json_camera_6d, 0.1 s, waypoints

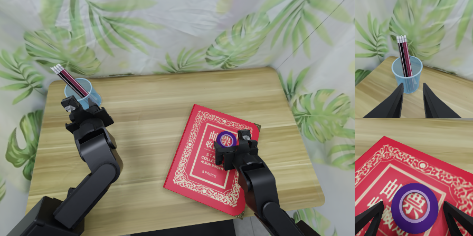R 176 84 561, -17 -45 88, 98 -16 10, 88. L -275 -42 485, -49 -69 54, 87 -45 21, 28. Camera 620, 5 -35 -93
{"right": {"position": [0.176, 0.084, 0.561], "rotation": [-0.094, -0.877, -0.472, 0.982, -0.161, 0.102], "gripper": 0.088}, "left": {"position": [-0.275, -0.042, 0.485], "rotation": [-0.097, -0.568, -0.817, 0.865, -0.454, 0.213], "gripper": 0.028}}

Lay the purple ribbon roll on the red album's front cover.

{"right": {"position": [0.179, 0.085, 0.537], "rotation": [-0.095, -0.878, -0.469, 0.981, -0.162, 0.105], "gripper": 0.088}, "left": {"position": [-0.275, -0.042, 0.485], "rotation": [-0.089, -0.567, -0.819, 0.868, -0.448, 0.215], "gripper": 0.028}}
